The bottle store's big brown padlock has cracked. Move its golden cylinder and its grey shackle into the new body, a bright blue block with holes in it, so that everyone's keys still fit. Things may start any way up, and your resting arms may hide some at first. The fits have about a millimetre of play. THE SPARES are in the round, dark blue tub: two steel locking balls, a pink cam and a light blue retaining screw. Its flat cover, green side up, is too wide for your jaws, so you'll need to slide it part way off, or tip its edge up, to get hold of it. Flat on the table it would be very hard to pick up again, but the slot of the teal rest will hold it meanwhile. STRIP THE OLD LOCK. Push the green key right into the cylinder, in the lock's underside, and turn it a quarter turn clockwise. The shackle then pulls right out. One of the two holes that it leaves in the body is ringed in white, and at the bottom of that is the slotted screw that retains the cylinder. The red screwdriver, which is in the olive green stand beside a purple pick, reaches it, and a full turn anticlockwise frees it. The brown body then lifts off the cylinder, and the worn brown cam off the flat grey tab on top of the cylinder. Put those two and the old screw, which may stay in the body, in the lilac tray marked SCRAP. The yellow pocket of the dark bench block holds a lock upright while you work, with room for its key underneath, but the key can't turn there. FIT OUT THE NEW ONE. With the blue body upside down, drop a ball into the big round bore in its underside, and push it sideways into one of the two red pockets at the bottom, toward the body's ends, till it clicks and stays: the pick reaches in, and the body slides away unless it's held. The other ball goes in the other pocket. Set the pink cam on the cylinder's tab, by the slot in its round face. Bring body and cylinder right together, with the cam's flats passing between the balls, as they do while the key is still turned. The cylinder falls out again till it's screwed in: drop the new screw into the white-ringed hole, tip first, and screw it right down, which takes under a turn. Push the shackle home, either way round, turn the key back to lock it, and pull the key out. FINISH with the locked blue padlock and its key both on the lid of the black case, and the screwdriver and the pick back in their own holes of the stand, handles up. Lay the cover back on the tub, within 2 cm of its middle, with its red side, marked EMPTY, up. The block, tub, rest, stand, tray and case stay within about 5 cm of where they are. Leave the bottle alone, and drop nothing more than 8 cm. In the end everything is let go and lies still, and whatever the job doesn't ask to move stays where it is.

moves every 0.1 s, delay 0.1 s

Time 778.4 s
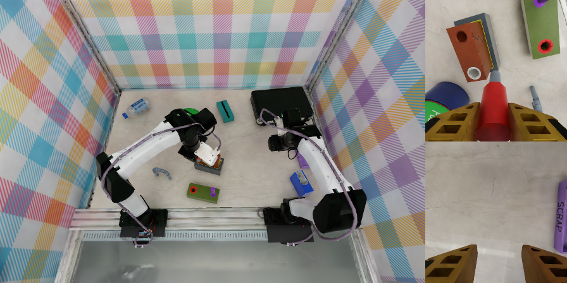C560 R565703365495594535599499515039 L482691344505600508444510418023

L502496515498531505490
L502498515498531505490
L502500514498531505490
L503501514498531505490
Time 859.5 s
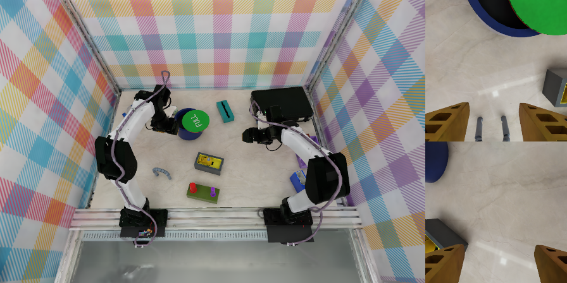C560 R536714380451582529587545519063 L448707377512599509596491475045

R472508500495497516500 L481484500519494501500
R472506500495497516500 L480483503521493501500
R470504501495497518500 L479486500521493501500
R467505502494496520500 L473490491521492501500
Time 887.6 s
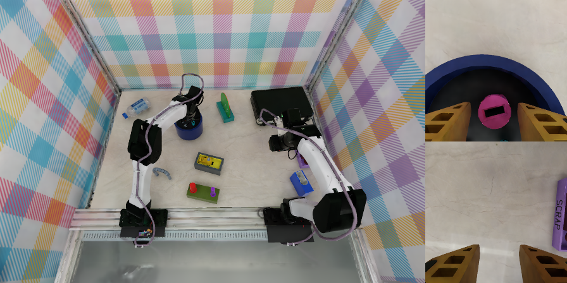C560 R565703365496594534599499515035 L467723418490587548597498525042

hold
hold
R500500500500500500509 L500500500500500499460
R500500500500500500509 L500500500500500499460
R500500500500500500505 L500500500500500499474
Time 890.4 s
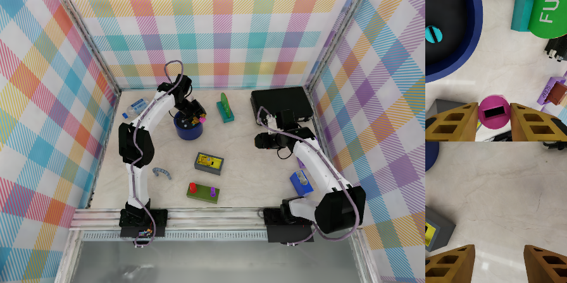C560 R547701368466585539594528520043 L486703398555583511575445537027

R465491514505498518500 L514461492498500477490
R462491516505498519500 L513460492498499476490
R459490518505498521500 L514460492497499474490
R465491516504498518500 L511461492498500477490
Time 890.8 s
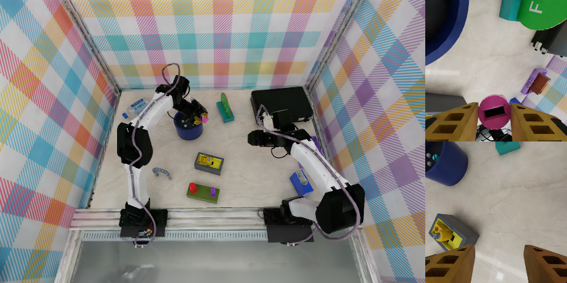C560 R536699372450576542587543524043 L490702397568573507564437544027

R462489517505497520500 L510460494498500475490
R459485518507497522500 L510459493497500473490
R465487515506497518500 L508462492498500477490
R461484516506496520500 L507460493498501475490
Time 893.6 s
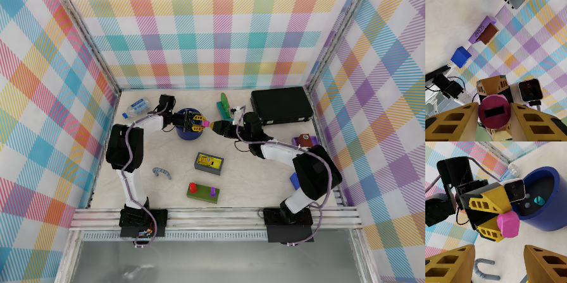C560 R495689383412524542542580542043 L490695389599514496513427567027

R499497503 L500492497501502498490
L500498499
hold
hold
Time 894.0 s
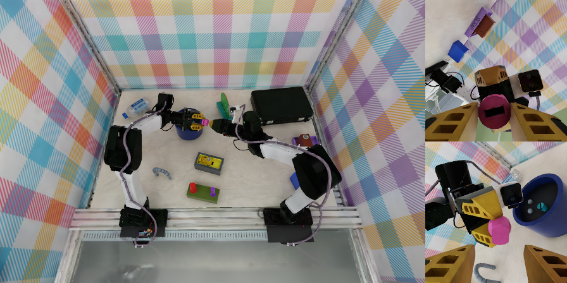C560 R495688384413523543542580543043 L490693388599512494513426566027

hold
hold
hold
L500499502
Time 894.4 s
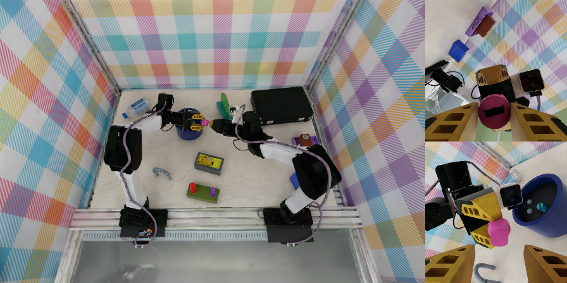C560 R495688384413523543542580543043 L490693387599512494513426566027

L501499502
hold
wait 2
R495503502500499501500
R491504503501499501500
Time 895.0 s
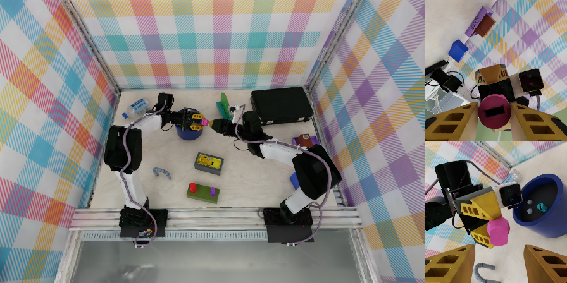C560 R495688384413523543542580543043 L490693387599512494513426566027

R489504504502498502500
R491501503502499502500
R493496504502500503500
R493494505502500502500
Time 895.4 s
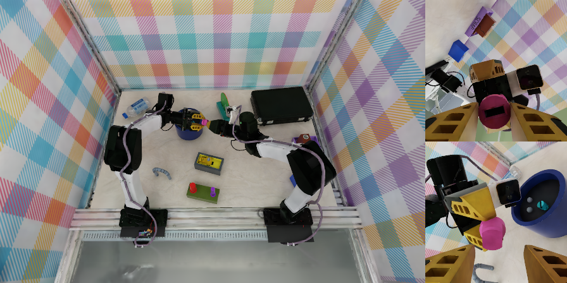C560 R492691384412523541542580543043 L490693387599512494513426566027

R492495505
R492498505
R493500504
R496500503
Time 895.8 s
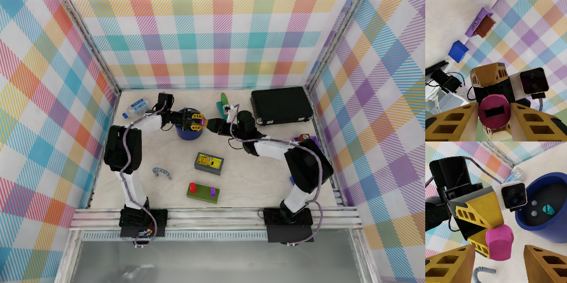C560 R489690386412522541541580544043 L490693388599513495513426566027

R499499503
R500498502
R500499502
hold
hold
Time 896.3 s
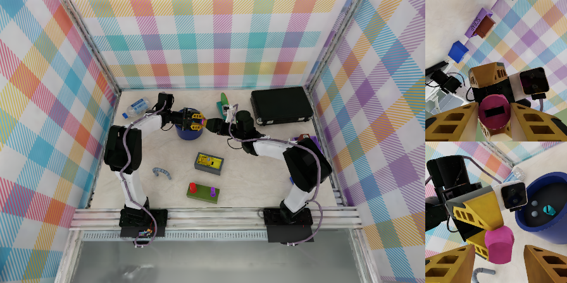C560 R488691386412522541541580544043 L490693388599513495513426566027

hold
hold
hold
hold
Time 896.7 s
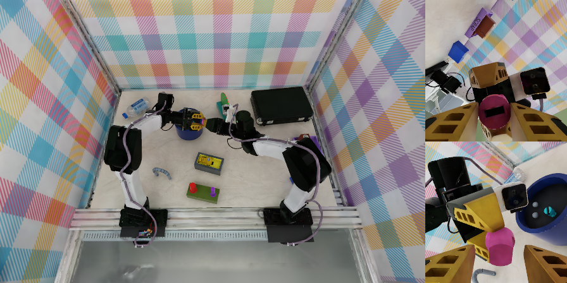C560 R488690386412521542540580545043 L490693388599513495513426566027

hold
hold
R501501500500500500460
R501500500500500500460
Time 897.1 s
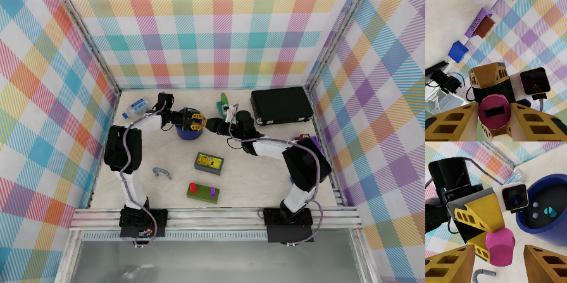C560 R488690386412521542540580545022 L490693388599513495513426566027

R501500500500500500478
R500500499500500500482
R500499499500500500482
R500500499500500500482
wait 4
L500501500500500500538
L500501500500500500538
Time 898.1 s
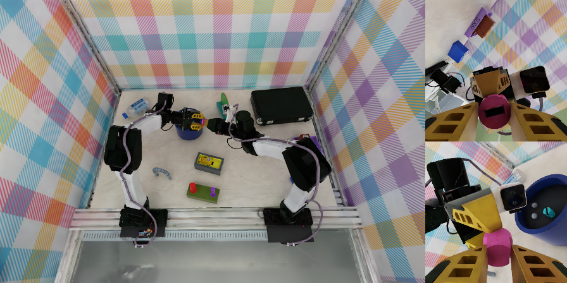C560 R489690386412522542541580544018 L490693388599513495513426566033

L500501500500500500531
hold
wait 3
R512497493 L486499501
R524495487 L472497502
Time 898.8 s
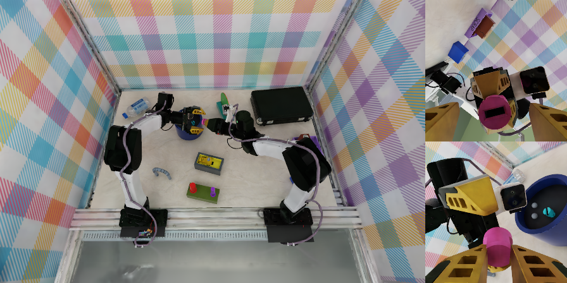C560 R489690386412522542541580544018 L490693388599513495513425565064

R521500485496501495490 L459496502
R513501487493503491490 L453501498497501501500
R505506491492502491490 L466510489493503500500
R502516492487504486490 L476517477494504506500
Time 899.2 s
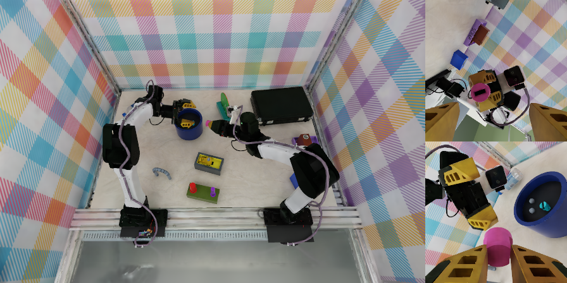C560 R493690383414526544545580540018 L477689394599516499514420558064

R498517492484505482490 L480517473498504511500
R496514489483506480490 L482516473503504516500
R497514487482507478490 L481514475508504519500
R501518485480507476490 L480511475511505521500
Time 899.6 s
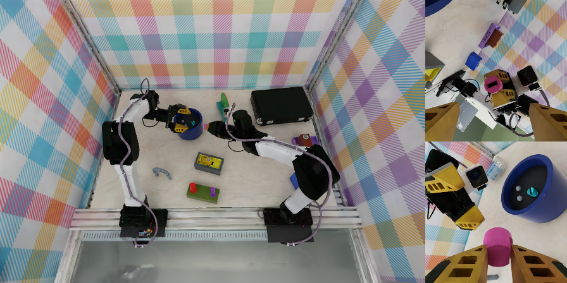C560 R490693381421544542558577528018 L472695389596529497526420555064

R504520484479508475490 L480508473512505521500
R507523482477509474490 L479511473510506522500
R508531480475509472490 L478516473509505522500
R511535476474510471490 L477518474509505522500
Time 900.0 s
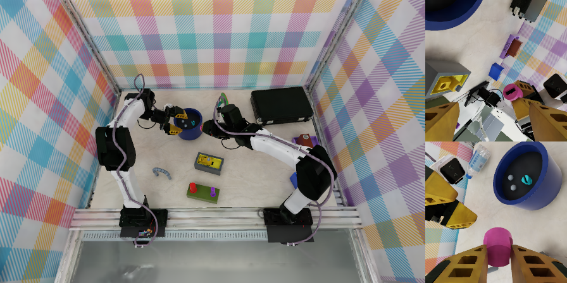C560 R486692378432563539572568515018 L467696385587549500545419539064

R514534473474510470490 L476518474509505523500
R517530470475510470490 L475515478511506523500
R519527469475509470490 L474514480512506523500
R522526467476509470490 L473515481512506523500
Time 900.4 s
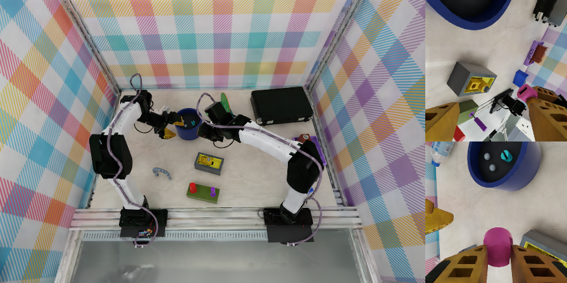C560 R484696374450581530585553499018 L461699379575566504563427527064

R525527464475509469490 L473515482512506523500
R527528461475510468490 L472514483513506523500
R529528460475510468490 L472513484513506524500
R531529458475509467490 L471512485513506524500
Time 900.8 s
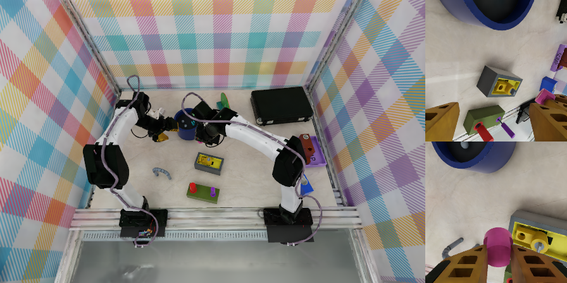C560 R483701367470594517593533485018 L453701375560580511578440515064

R533529457475509467490 L471511486513506525500
R532534464480507472490 L471511485512507525500
R532539470484506477490 L471510485512507525500
R530531477488504482490 L479509488508506519500
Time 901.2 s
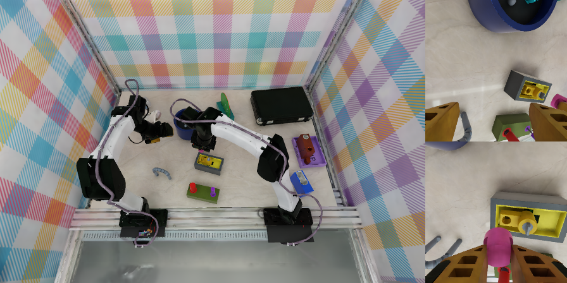C560 R484708361487599505596514477018 L445702371541589521590457505064

R527523482491503485490 L478508488508506519500
R522516486492502487490 L478507488508506520500
R521513486493502488490 L482507488506505517500
R521513486493502488490 L483505488506505516500
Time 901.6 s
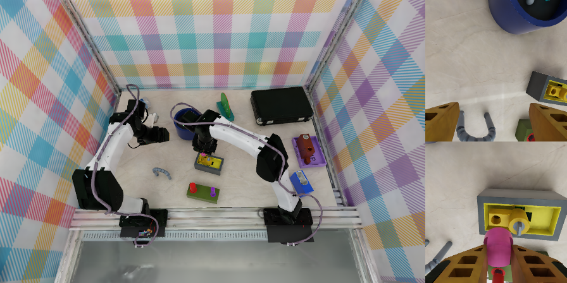C560 R486711360490599503596511475018 L440703368528592527596472498064

R521513487493501488490 L484506489506504515500
R521512487493501489490 L484508488505504515500
R519509487494500490490 L486506489504504514500
R515504489495500493490 L489505493503503511500
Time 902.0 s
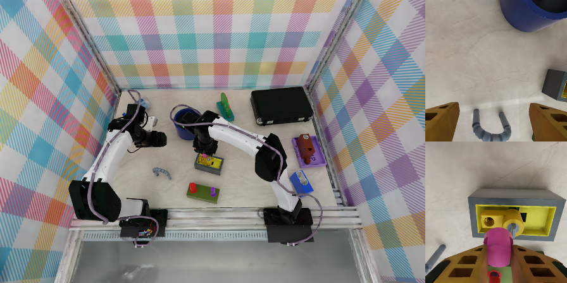C560 R489714358496600500596504474018 L436703366518593533598483493064

R510500493497500495490 L490506493502503510500
R506500495498500497490 L490507492502503510500
R503500498 L490506490502503510500
L490505490503503510500
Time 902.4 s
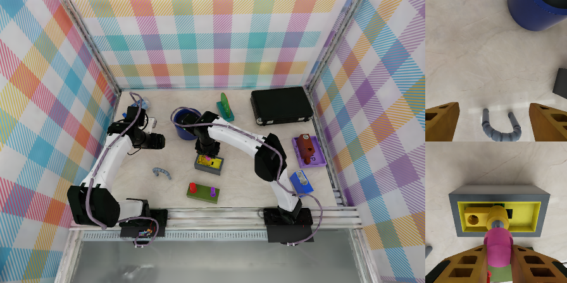C560 R491714356500600497596499474018 L434703364513593535599490491064

L492505493502503508500
L494505495501502507500
R498499501 L495506497500502505500
R498499501 L496506496499502504500
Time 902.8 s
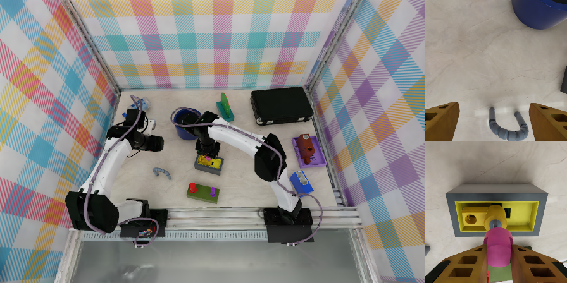C560 R492715356501600496596498474018 L433703364509592538599494490064

R498499501 L497507496499501504500
R498499501 L497507496499501504500
R498498501 L497505496499501503500
R498499501 L498502498
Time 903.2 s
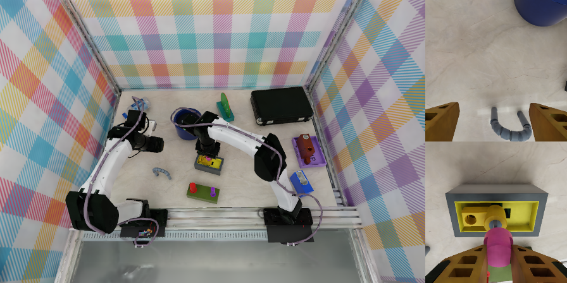C560 R492715356501600496596498474018 L433704363507593537599497489064

R498499501
R498499501
R499499501
R499499501
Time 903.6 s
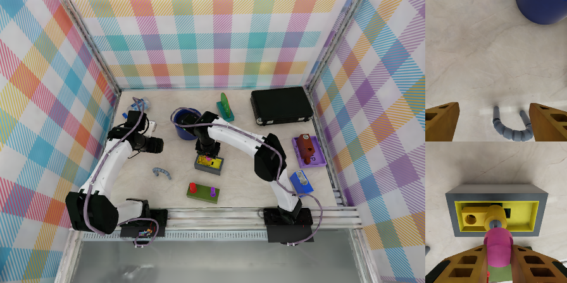C560 R492715356501600496596498474018 L432704362507593537599498488064

R499499501
R498502501
R498504502
R497507502500501500490
R497506502
R497506502
R497503502
R497500502
R497500503
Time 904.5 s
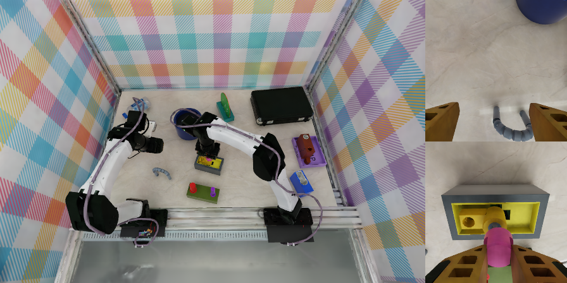C560 R492716356502600496596497473018 L432704362507593537599498488064

R497500502
R497500502
R498500502
R498500502
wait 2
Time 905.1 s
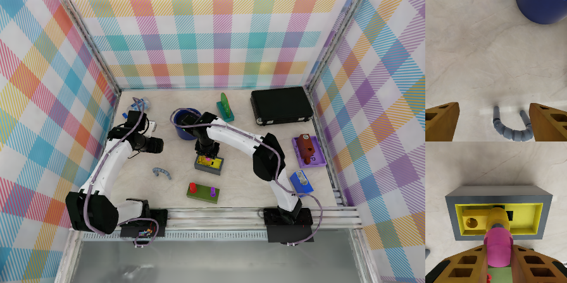C560 R491716357501600496596498473018 L432704362507593537599498488064

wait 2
R501504500
R500507500
R501510500
R503510498
R504511497
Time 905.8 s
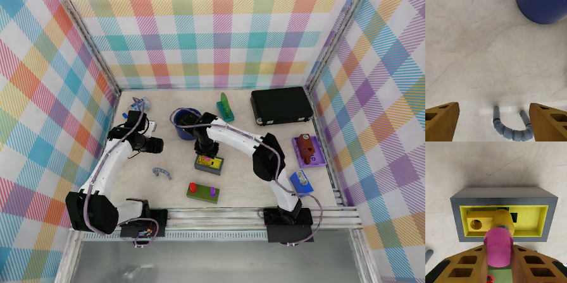C560 R490718357500600497596499473018 L432704362507593537599498488064

R503512498
R503513498
R504513498
R504513497
R504513497
